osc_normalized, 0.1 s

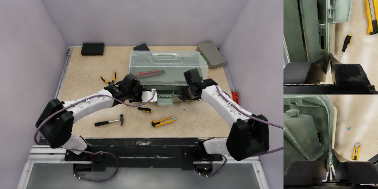R 295 -212 105, 34 -6 -94, -94 0 -34, 10. L 297 22 105, 36 -57 -74, -91 -2 -42, 11. Camera -109 12 864, 48 0 -88, 0 -100 0

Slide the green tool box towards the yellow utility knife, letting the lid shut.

[0.002, 0.014, -0.005, -0.003, 0.009, 0.006, 1.00, -0.001, 0.014, -0.006, 0.000, 0.002, 0.006, 1.00]
